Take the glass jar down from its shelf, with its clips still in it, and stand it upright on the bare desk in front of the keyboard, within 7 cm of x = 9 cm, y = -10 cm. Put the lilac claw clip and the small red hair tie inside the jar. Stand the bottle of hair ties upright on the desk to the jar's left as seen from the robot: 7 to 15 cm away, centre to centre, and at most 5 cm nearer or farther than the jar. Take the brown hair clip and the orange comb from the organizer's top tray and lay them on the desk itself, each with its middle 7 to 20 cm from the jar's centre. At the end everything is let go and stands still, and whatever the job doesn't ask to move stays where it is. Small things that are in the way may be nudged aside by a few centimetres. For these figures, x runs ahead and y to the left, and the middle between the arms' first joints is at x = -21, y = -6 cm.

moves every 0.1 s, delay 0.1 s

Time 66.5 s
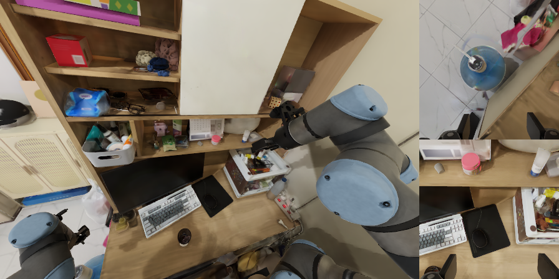C538 R564582349484587547596501530087 L390689287483598507549502587065

L496499492
L498500496
L499500498
hold
hold
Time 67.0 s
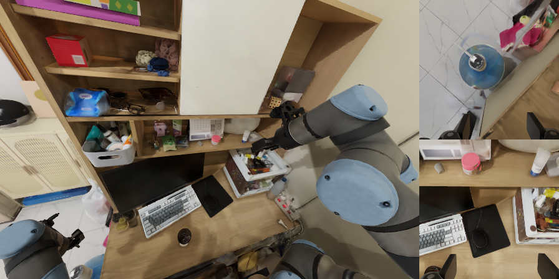C538 R564582349484587547596501530087 L389689285484598509548500588065

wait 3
R500502503499502501500
R500508511497507502500
R502517523495515505500
R504529538491524508500
R510543553488534510500
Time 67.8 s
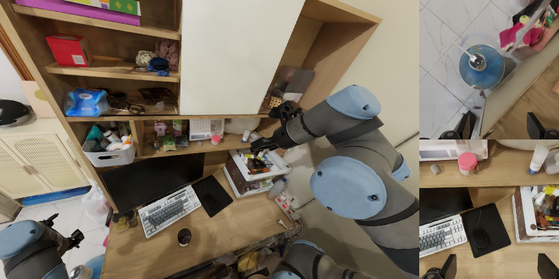C538 R565584351485587546597503524087 L389689285484598509548500588065

R517559565485543513500
R527573574484551515500
R539587579483557517500
R551599579482561518500
R543580560486548514500
